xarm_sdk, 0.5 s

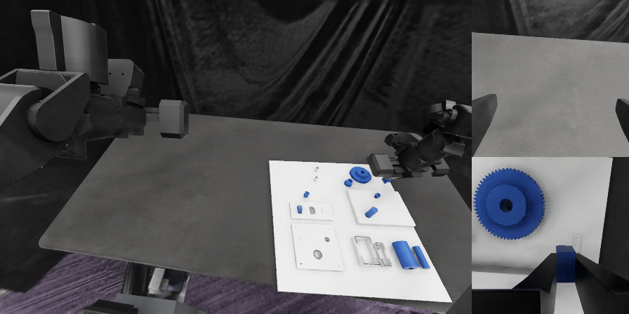R 424 -376 61, 16 2 -99, 12 -99 0, 9. L 352 241 290, 79 -2 -62, -1 -100 2, 86. Camera 43 40 553, 64 7 -77, 10 -99 0
right.set_servo_cartesian([424.4, -375.7, 60.8, -179.8, -9.5, 6.6])
right.set_gripper_position(87)
left.set_servo_cartesian([352.0, 240.8, 290.3, 177.9, -51.8, 0.9])
left.set_gripper_position(850)

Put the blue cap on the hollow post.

right.set_servo_cartesian([378.1, -229.6, 57.9, -182.9, -5.9, 4.8])
right.set_gripper_position(0)
left.set_servo_cartesian([352.1, 240.8, 290.5, 178.0, -51.8, 0.9])
